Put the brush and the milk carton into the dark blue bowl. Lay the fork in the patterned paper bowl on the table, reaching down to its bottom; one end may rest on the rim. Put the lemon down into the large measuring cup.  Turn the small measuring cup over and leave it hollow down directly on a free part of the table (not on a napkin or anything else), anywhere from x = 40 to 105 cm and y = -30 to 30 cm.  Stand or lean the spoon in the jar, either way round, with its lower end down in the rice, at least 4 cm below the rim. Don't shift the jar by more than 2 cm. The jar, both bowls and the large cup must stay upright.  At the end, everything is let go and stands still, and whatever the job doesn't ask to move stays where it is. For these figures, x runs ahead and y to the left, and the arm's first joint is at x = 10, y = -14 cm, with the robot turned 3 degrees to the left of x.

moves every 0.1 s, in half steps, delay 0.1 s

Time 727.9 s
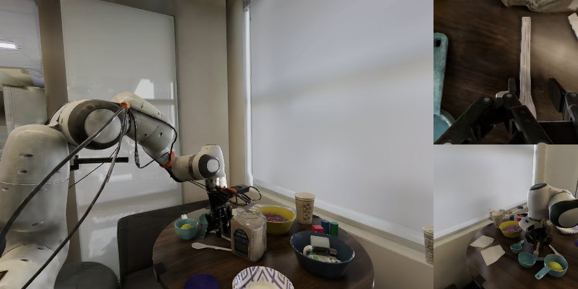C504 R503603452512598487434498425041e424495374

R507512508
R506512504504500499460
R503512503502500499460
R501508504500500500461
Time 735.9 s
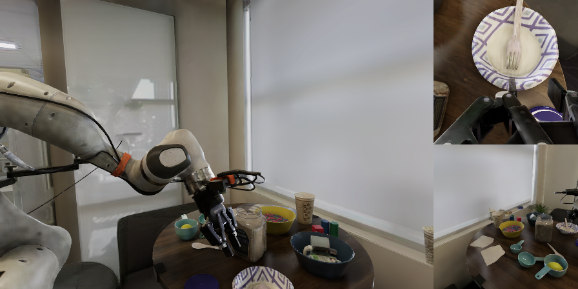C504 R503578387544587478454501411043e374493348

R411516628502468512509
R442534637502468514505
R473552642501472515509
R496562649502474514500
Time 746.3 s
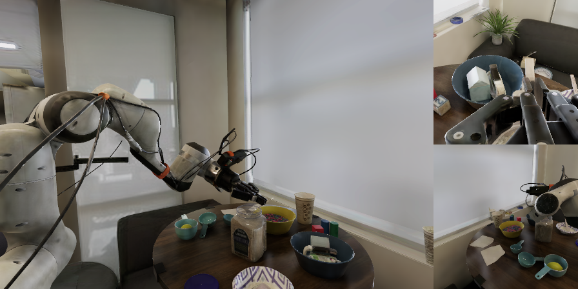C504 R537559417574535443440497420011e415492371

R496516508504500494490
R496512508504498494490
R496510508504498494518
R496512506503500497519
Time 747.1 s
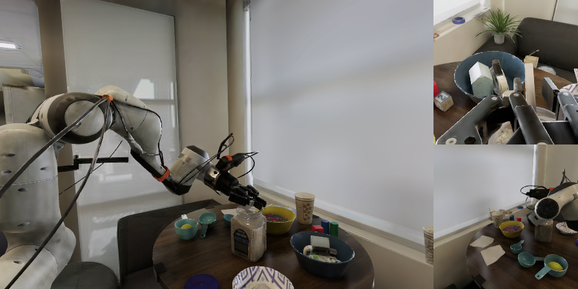C504 R536562419575534444440500420029e416492371

R461480540501500504500
R452474552504502507500
R446468579511508515510
R444464600516510524510
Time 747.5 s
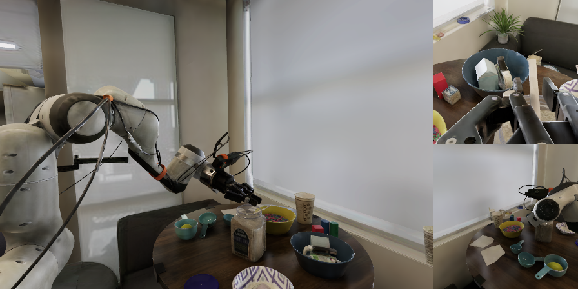C504 R532561425576535445441501419030e416492372

R444472626519512534516
R447488641521512539508
R451524646524512543515
R456554647526512546508
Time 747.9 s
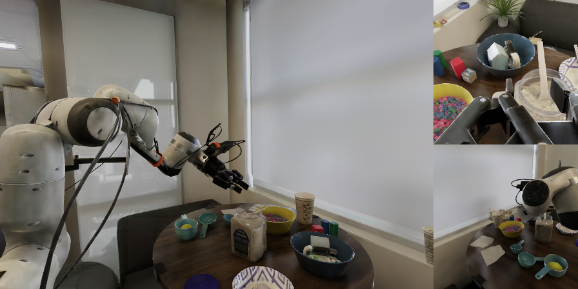C504 R522555442571546447438504422048e419494377

R460586641529512549517
R460602635531514551510
R461614626531514549517
R460618621532516546508
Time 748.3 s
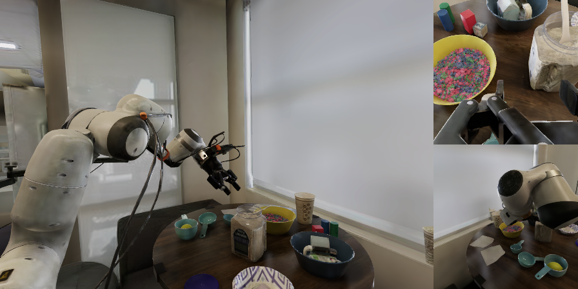C504 R516565462559565452435503424066e431502386

R460614610529514543514
R462608603528514539506
R468586588525510532509
R474568576524508528500
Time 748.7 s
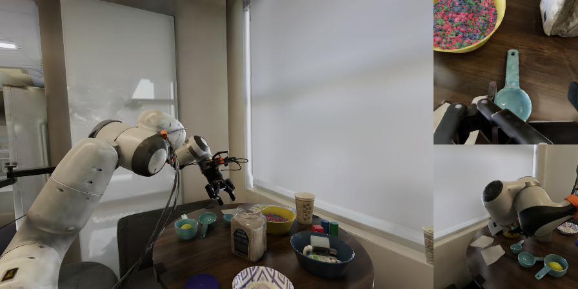C504 R510585478543580458430501429081e440511395

R482538554518506522500
R489514537514504517500
R492500526510502511500
R492494520509502510500
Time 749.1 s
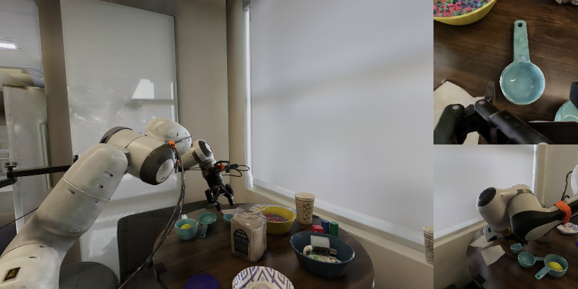C504 R509590482538584461428500430084e443516398

R490494516508502510500
R490496514508500510500
R493498511507500508500
R496500508504498505500
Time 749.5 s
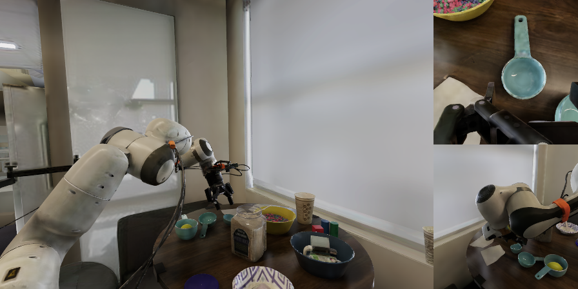C504 R508589484536586463427500431084e443516398

hold
hold
R504502499
R503500497
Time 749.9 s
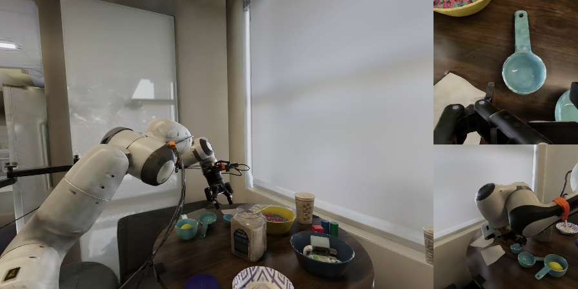C504 R508590485535587464427500431084e443516398

hold
hold
hold
hold
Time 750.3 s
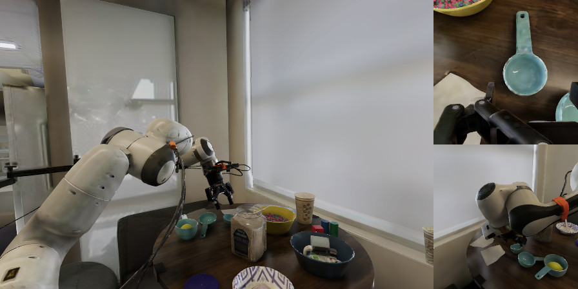C504 R508590485534587464428500431084e444516398

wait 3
R506514492
R511526488500502500500
R515540482
R520548479
R520548479
R520546479
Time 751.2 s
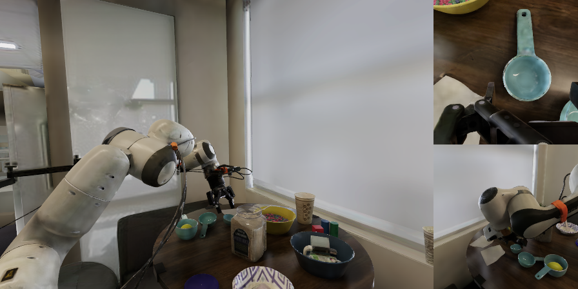C504 R510595483533587464428499430084e445517397

R517540482
R515534482499504496500
R511522488498504494500
R508512493500504494500
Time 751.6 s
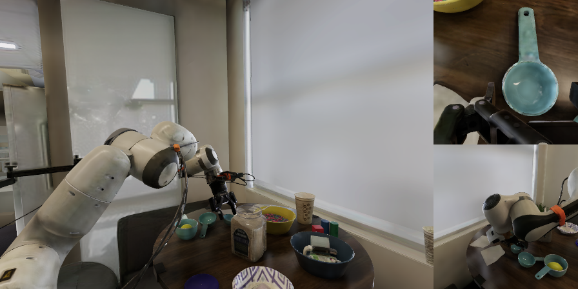C504 R512600480532588464428498430084e447517396

R508506498500504494500
R508502498500504494500
R508502498500504494460
R508502498500504494460
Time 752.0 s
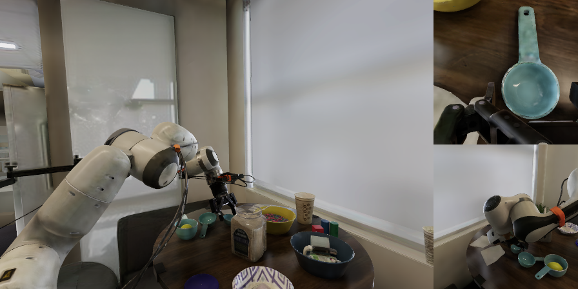C504 R512601480532588464428498430083e447517396

R508502498500504494460
R506502498500502494460
R504498499499500496460
R502498499499498496460
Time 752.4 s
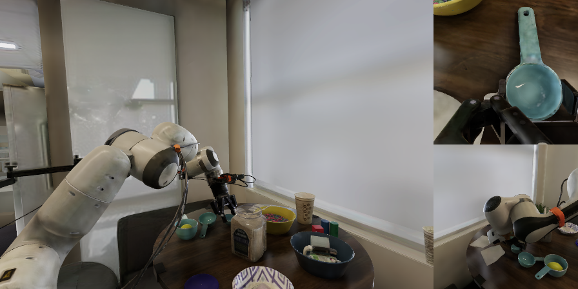C504 R513602480533587464427499432062e447517396

R502498499499498498460
R499500498499500498460
R499498498
hold
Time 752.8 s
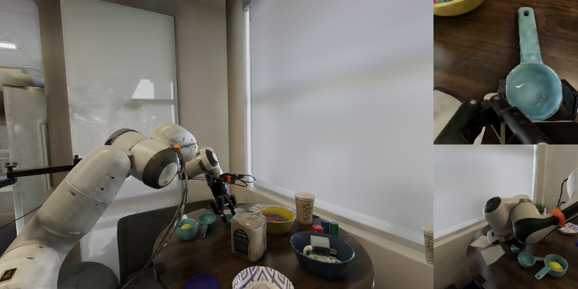C504 R513602480534587464427500432062e447517396

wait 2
R499478498
R499458498
R496438495
R491422490
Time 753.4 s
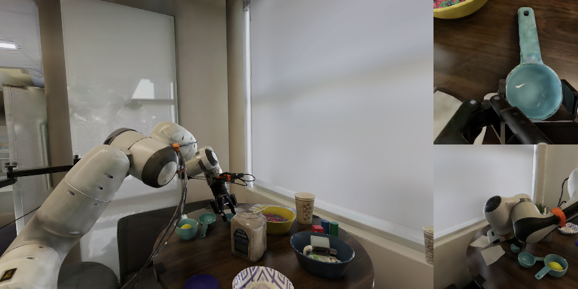C504 R513600480535587464427501432062e446516395

R475416475506500511490
R457416459511500520490
R430416428521502531490
R412416405529502537490
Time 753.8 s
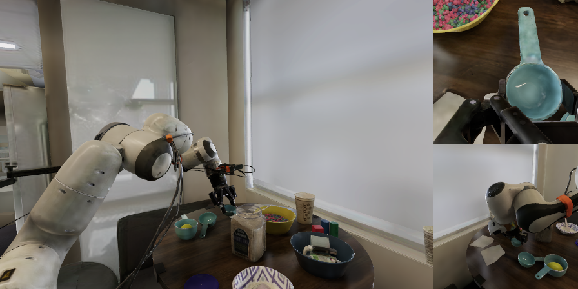C504 R510588477530590469426502433062e440508389

R400416388536500539490
R392416375537500536490
R388418370538500534490
R384420372537500530490
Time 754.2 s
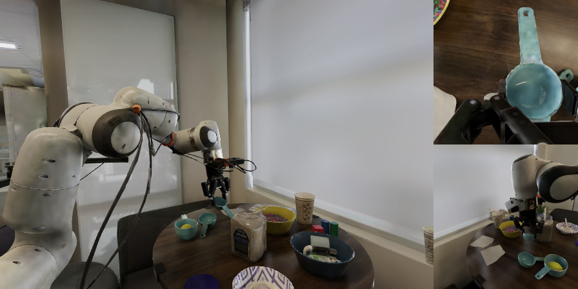C504 R499577465510598486423499436062e427497375

R386420375538500527490
R387420381542500524490
R385420388542498526490
R381420394543496528490
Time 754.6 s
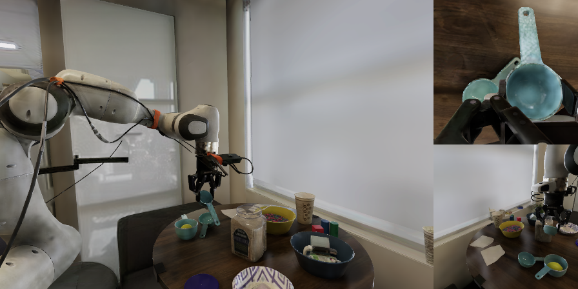C504 R483564443492599508420498440062e393490367

R386442422549496533490
R396464446554494537490
R417498479560494541490
R438520503565494544490
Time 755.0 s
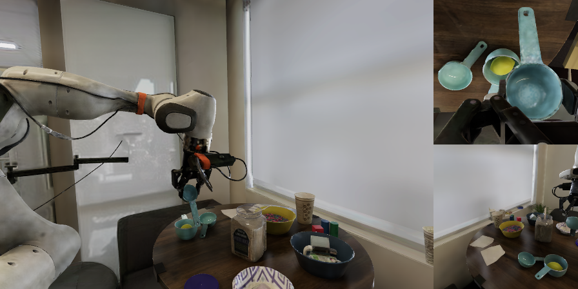C504 R471557429477592533417500444062e377492362

R457538524567494545490
R468548538567494545490
R478550547567492545490
R483550552569492543490
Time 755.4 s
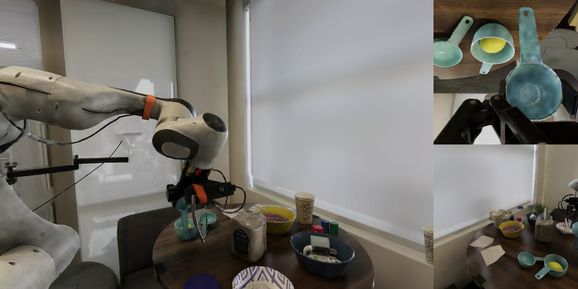C504 R467564429464573558415499448062e379491358

R488540548560492535490
R493532542551492527490
R495530537535490516490
R497530535524488509490
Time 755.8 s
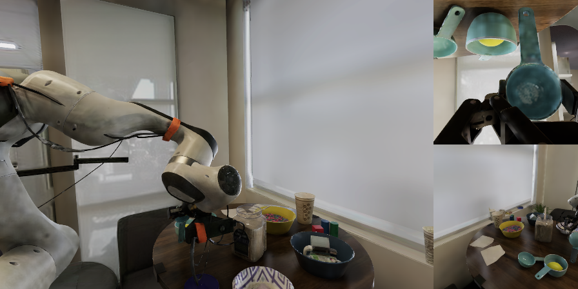C504 R466575432455550574414497449062e391489357

R496512533518488503490
R498498532515490499490
R501486529514492498490
R502480527511492496490
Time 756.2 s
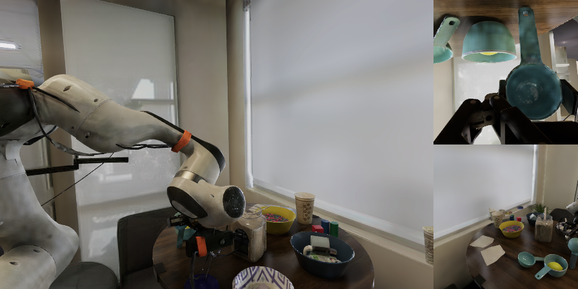C504 R465580432452545575415496448062e397489358

R502480527511492496490
R502480527511492496490
R503482522510494497490
R503486516506494498490
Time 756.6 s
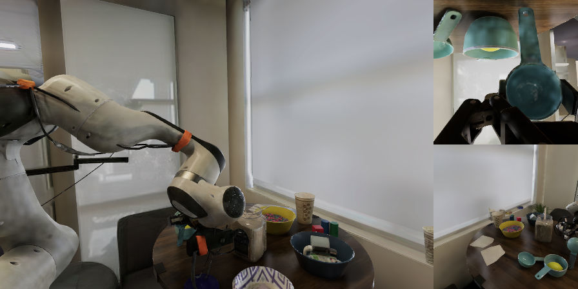C504 R465579434452544576415499447062e398489358

R501490510504496501490
R500494506
hold
hold
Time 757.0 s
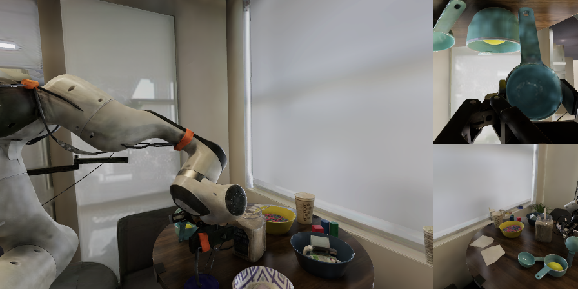C504 R466577436451542576416500446062e399489358

hold
hold
R499500496
R501500496
hold
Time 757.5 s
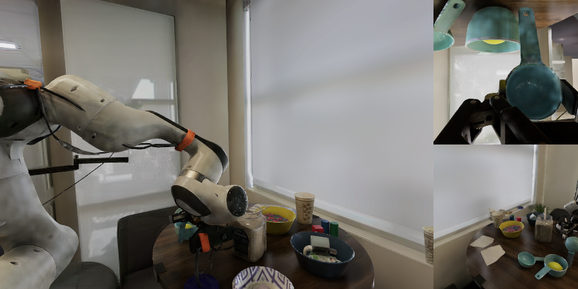C504 R466577436450542576416500445062e400489358

hold
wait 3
R508508485497500499490
R517516469497500497490
R525526454494500496490
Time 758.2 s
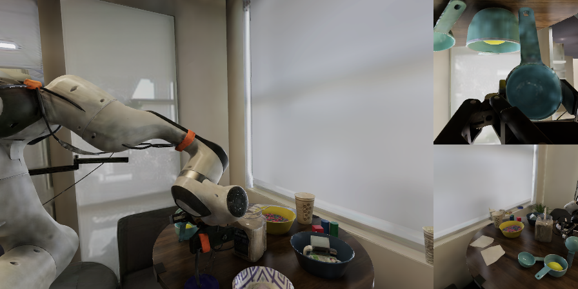C504 R467577435451542577416500446062e400489358

R532536443492498496490
R536540438490496495490
R540542436488496496490
R543544438482496489490
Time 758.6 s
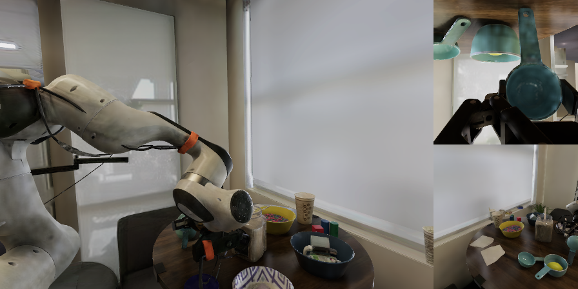C504 R470580429452544576415501447062e401489358

R541550434474496485490
R540560434467496481490
R542568436461498477490
R540578441456498474490
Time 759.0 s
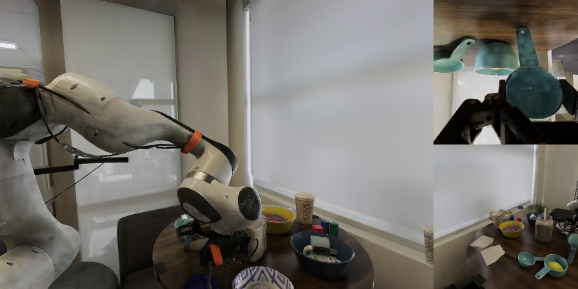C504 R475584421454553572416501446062e403489357

R537582446453500473490
R529586453451500472490
R522586459448502469490
R513582470450502470490
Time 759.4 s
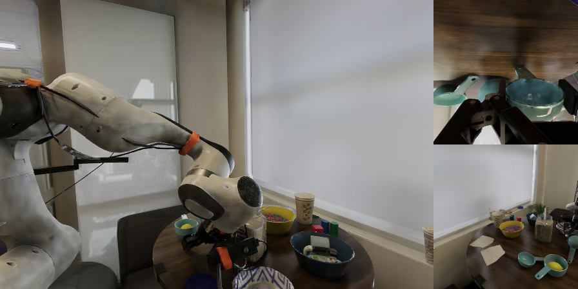C504 R481595414462572558417501444062e402489358

R504576480453502471490
R498554486463502478490
R496536487476502485490
R498522486484504490490
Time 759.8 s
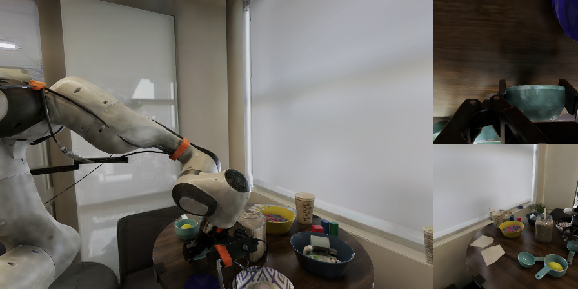C504 R482602413468583547417500444062e400489359

R501514485489504493490
R501512485489504493490
R502512487489504493490
R501510489492502494490
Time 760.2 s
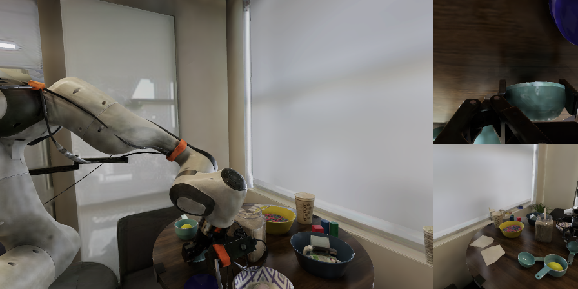C504 R481603412470584545417500444062e399489360

R500506494494502496490
R499502496
hold
hold
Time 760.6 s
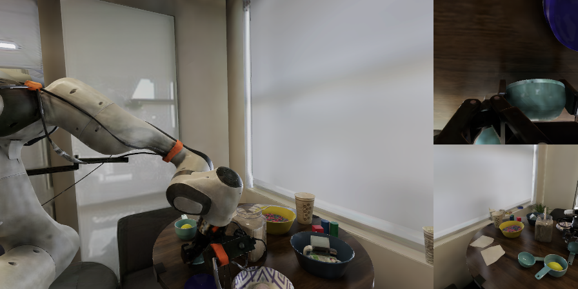C504 R481604412473587542416500445062e397489359

hold
hold
hold
hold
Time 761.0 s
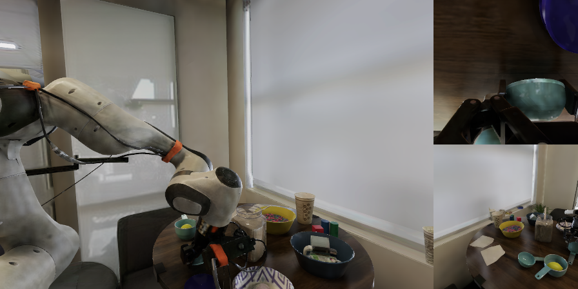C504 R481604411473587542416500446062e397489359

R501498502501498502517
R501500502501498502517
R501498502501498502517
R501498504501498502511
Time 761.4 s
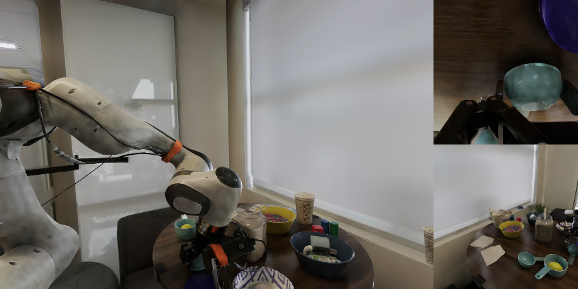C504 R481604411473587542416500445071e397489359

hold
hold
R505476496
R508454491
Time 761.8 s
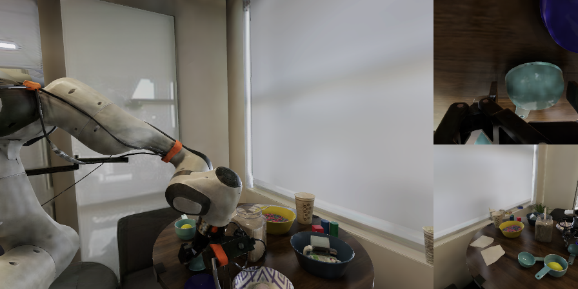C504 R481604411473587541416500445079e397489359

R511424488
R511404484
R507380483500502500507
R503366484500502500507
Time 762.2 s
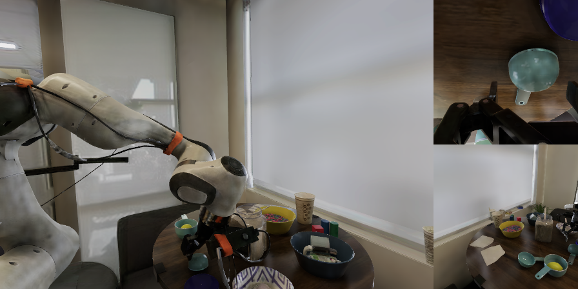C504 R483595410472586542417500444079e395489358

R499376485500502500509
R498392488
R495432491
R494464494
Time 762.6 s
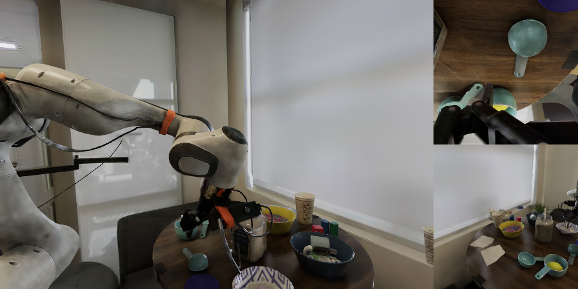C504 R485578408473586542417501444089e390489357

R494486496
R492496496
R494496496
R495496497
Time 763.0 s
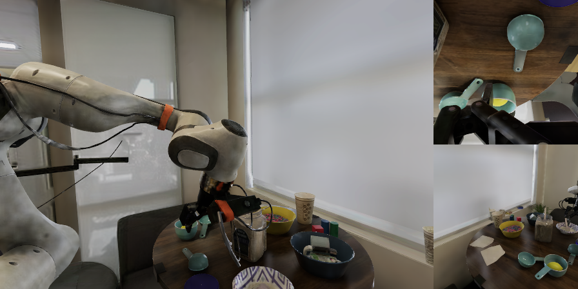C504 R484575408472586542417500444089e389489357

R497496499
hold
hold
hold
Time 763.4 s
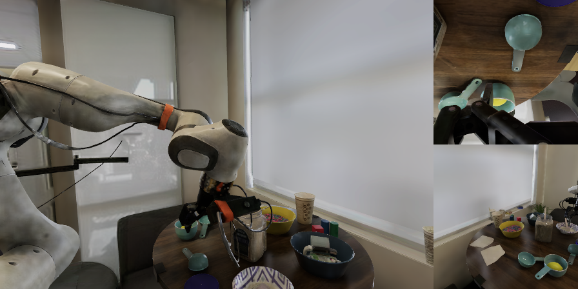C504 R484575407472586542417500445089e389489357

hold
hold
hold
hold
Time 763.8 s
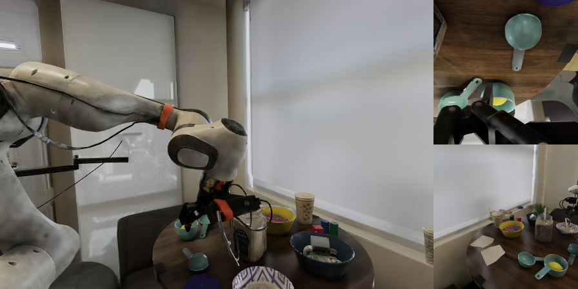C504 R484574408472586542417500445089e388489357

hold
hold
hold
hold
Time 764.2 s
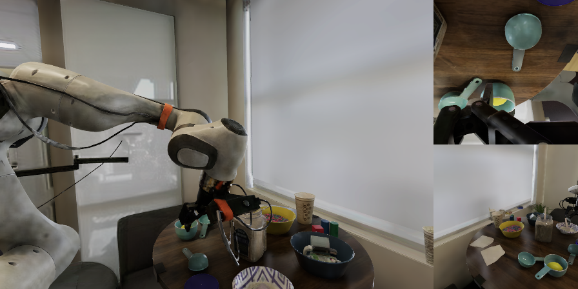C504 R484575408472586542417500445089e388489357

hold
hold
hold
hold
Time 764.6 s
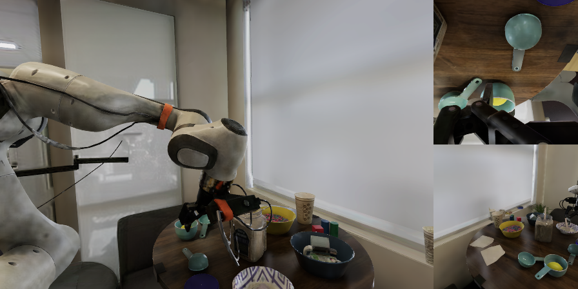C504 R484575408472586542417500445089e388489357

hold
hold
hold
hold
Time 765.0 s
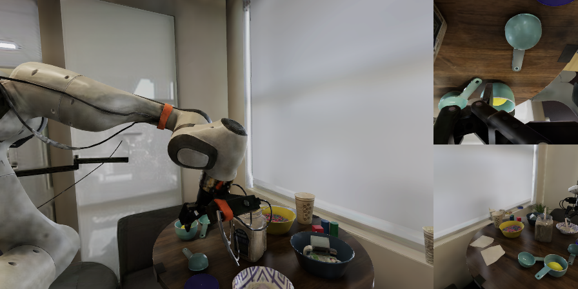C504 R484575408472586542417500445089e388489357

done
